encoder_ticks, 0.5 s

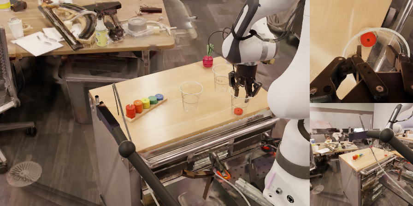R joints -14 14 -3 -147 1 161 -126, 423 -129 80, 0 0 -100, -94 -35 0, 47. Camera -492 669 913, 73 -34 -59, -42 -91 0
1894,2209,2011,377,2054,3877,616,47

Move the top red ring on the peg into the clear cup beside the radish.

1904,2044,2017,387,2033,3674,641,64
